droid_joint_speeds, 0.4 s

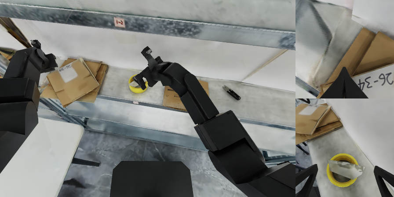R joints -22 2 27 -82 -17 23 45, 604 50 120, 54 64 -55, 76 -65 0, 99. L joints 42 -28 0 35 21 0 -53, 690 520 51, 44 18 -88, 38 -93 0, 0. Torso joints 0. Base. Camera 217 23 565, 49 1 -87, 0 -100 0

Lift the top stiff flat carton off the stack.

[0.00, 0.00, 0.00, 0.00, 0.00, 0.00, 0.00, 0.00, -0.08, 0.01, 0.03, 0.13, 0.00, 0.05, -0.07, 1.00, 0.000, 0.000, 0.000, 0.000]
